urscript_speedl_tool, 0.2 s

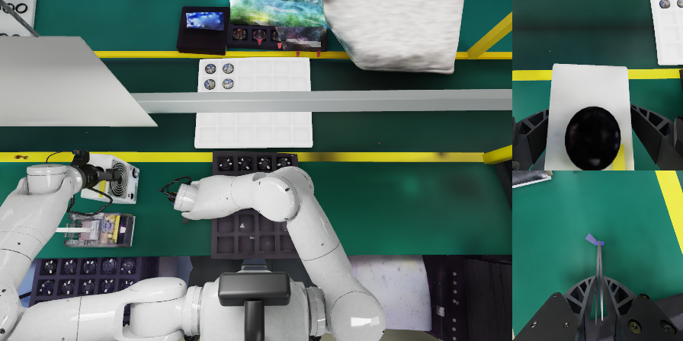R -234 1070 119, -25 96 8, 26 -1 96, 9. L -502 932 210, 1 94 34, 100 -1 -1, 88. Camera 1113, 0 97 23, 100 0 0

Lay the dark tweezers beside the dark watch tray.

speedl(in_tool([-0.007, 0.000, 0.021, 0.00, 0.00, 0.00]), a=5) # right
rq_move(255) # right
speedl(in_tool([-0.004, -0.003, 0.019, -0.01, 0.03, 0.00]), a=5) # left
rq_move(123) # left
